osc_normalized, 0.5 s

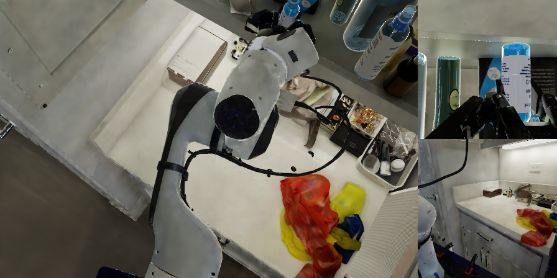R 778 -102 589, 90 -13 -43, 14 99 0, 32. Camera 243 -80 1290, 32 9 -94, 26 -96 0

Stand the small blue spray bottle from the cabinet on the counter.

[-0.070, 0.007, 0.101, 0.000, 0.000, 0.000, 1.00]
